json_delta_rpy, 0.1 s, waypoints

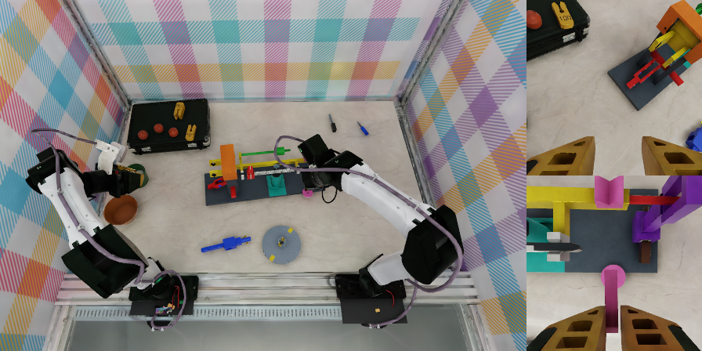R 294 -146 143, 43 5 -90, 16 -99 2, 7. L 258 355 239, 54 -54 -64, -51 -82 26, 29. Camera -163 1 960, 50 1 -87, -1 -100 -1

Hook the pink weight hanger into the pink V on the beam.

{"right": {"position": {"x": 18.9, "y": 3.4, "z": 15.5}, "rotation": {"roll": 0.8, "pitch": -4.2, "yaw": -1.7}, "grip": 0.00}, "left": {"position": {"x": 0.5, "y": 0.0, "z": -0.6}, "rotation": {"roll": 0.3, "pitch": 0.3, "yaw": 0.3}}}
